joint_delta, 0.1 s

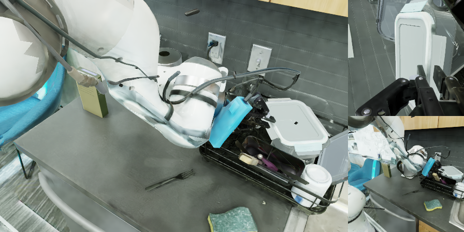R joints 4 11 -22 -124 -109 147 45, 622 -276 186, 51 -74 -44, -25 36 -90, 20. Camera 14 -340 695, 64 38 -66, 51 -86 0

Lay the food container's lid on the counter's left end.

R496510499510495508504501
